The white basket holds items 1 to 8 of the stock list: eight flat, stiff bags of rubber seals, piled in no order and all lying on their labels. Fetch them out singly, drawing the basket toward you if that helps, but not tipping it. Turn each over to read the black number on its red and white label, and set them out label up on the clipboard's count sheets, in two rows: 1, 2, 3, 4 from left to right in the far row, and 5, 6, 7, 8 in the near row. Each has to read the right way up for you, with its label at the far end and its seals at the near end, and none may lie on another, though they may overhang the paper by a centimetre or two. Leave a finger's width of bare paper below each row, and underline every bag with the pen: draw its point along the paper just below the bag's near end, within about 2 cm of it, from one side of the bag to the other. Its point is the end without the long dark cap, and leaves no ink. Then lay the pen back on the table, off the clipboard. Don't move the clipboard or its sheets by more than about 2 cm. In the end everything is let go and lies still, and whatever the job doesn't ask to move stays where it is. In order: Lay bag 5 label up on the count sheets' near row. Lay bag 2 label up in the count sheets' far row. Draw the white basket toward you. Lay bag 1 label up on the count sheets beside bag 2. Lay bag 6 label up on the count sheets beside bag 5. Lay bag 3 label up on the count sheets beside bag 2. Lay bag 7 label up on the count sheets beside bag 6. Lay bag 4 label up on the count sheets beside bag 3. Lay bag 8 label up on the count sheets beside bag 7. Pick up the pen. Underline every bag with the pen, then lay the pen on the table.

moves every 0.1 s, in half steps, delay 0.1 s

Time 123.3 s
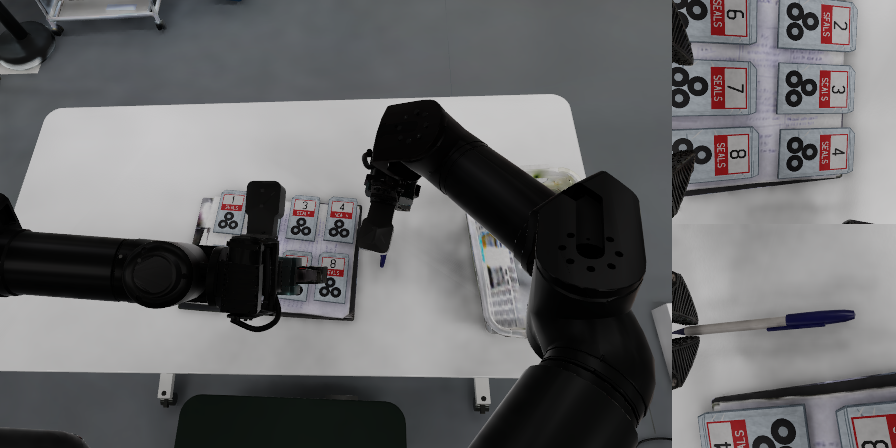C565 R517710349505598519404499528010e548607273 L469695313510594533599493491064e378617285

R502528500 L436468508506502500500
R500518498 L431478503504500501500
R500512498 L431482503504500501500
R498508499498500500522 L431484503506500500500
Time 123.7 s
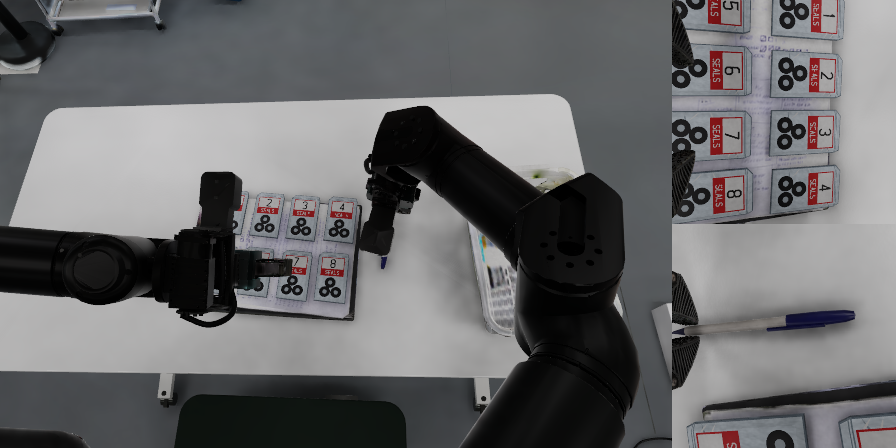C565 R517714350505598519404500528010e547608274 L456689314510593536599493490064e366610283

R497506497498500500522 L430486501507500502500e440462482
R497504497500498500518 L430488501505500503500e444458481
R497504497500498500508 L429484504507502502500
R497502497 L427486504506500500500
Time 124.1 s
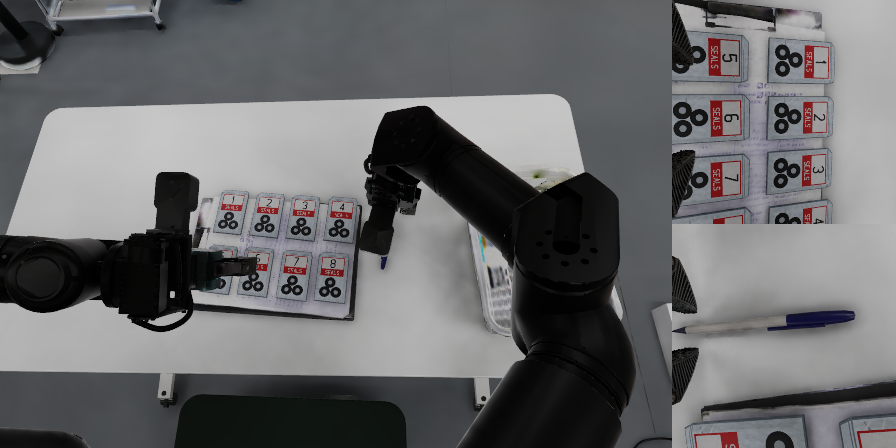C565 R517714350505598519404500528028e546609274 L444687315509591540599494490064e355605279

R499502496 L430486501504500501500
R499490494 L431486503504500501500
R498478492 L429486506506500500500
R499470494 L429486504507500502500
